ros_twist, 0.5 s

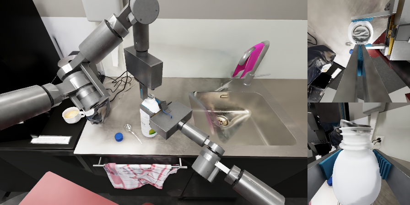R 450 195 197, 43 90 -9, 90 -43 -1, 59. L 428 205 258, -1 0 -100, -50 -86 0, 0. Base. Head 21 45. Camera 52 27 630, 67 24 -70, 35 -94 1

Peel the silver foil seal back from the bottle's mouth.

right_twist: {linear: {x: 0.000, y: 0.000, z: 0.000}, angular: {x: 0.00, y: 0.00, z: 0.00}}
right_gripper: {position: 0.020}
left_twist: {linear: {x: -0.015, y: 0.005, z: 0.001}, angular: {x: -0.01, y: -0.01, z: 0.00}}
left_gripper: {position: 0.000}
cmd_vel: {linear: {x: 0.000, y: 0.000}, angular: {z: 0.000}}
head: {pan: 0.00, tilt: 0.00}
